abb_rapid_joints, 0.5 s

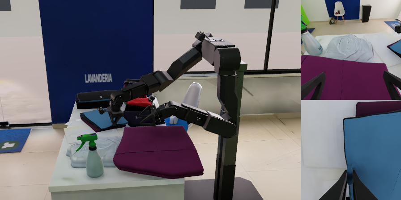R joints -54 -7 42 -32 -25 -7 76, 595 -20 49, 14 -5 -99, 38 -92 10, 9. L joints -1 -5 1 113 6 0 -42, 446 229 176, 94 -1 -34, -1 -100 0, 99. Camera 552 1788 853, -9 -94 -34, -100 10 0
T_ROB_R: MoveAbsJ [-54.0,-7.1,42.3,-31.8,-25.2,-6.6,75.6], vmax, fine, tool0;
T_ROB_R: g_MoveTo 8.8;
T_ROB_L: MoveAbsJ [-1.0,-5.2,1.3,113.3,5.6,-0.1,-42.2], vmax, fine, tool0;
T_ROB_L: g_MoveTo 99.1;

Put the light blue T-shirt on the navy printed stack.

T_ROB_R: MoveAbsJ [-61.1,1.7,57.3,-52.4,-33.0,-11.9,89.4], vmax, fine, tool0;
T_ROB_R: g_MoveTo 0.0;
T_ROB_L: MoveAbsJ [-1.2,-5.1,1.2,113.2,5.4,0.0,-41.9], vmax, fine, tool0;
